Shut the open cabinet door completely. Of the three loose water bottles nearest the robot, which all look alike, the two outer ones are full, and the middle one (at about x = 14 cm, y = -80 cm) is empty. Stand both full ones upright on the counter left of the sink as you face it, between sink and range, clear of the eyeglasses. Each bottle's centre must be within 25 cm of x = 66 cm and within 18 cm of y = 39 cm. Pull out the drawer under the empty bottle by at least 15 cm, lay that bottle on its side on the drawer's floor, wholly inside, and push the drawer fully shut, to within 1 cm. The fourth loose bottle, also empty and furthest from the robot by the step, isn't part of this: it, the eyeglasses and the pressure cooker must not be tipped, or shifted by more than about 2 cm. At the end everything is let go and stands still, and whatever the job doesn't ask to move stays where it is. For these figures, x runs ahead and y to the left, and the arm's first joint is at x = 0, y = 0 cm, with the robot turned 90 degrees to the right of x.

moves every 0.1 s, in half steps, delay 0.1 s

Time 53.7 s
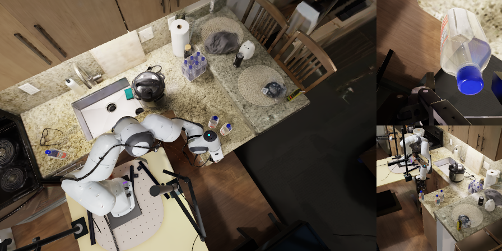C573 R551819296525595483543504590063e440689299

R523518512507500494500
R519510512507500494500
R517508511507500494460
R514508507507500494460
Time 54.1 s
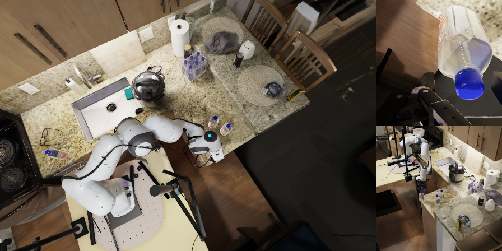C573 R552821297526595484543504590062e442693299

R511510504505500495460
R508508500504498497460
R504506501502496500460
R502502502500496500469
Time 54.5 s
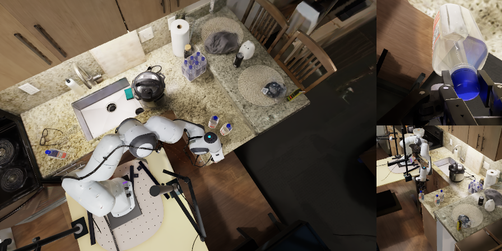C573 R554822297528595486544501590030e443693299

R496470503500498500471
R491440506500498500471
R462408522500492500471
R430376537500486500490
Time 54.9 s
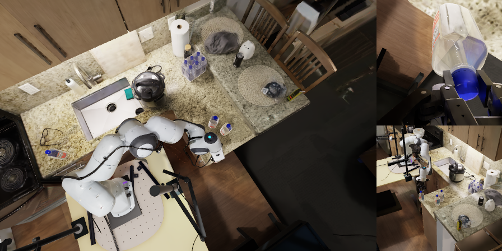C573 R554822298528595486543500590029e442692299

R392360553500482500490
R398382539500486502490
R379388537501484504490
R369394531499482504490
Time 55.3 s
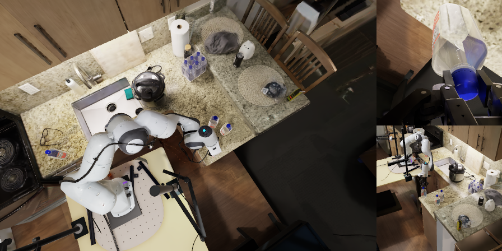C573 R546809307530595490536499593029e433682301

R361388530496478503490
R387406517498484502490
R378404525498484502490
R373400528500482502490
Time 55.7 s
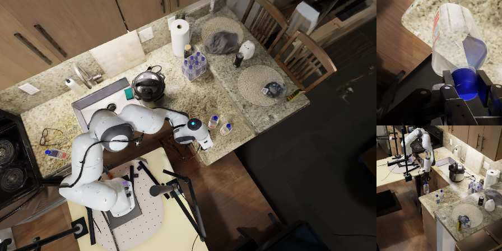C573 R532799315530595492527500596029e421670301

R364392534500480500490
R388412523502486502490
R379412527503486504490
R375412526503486504490
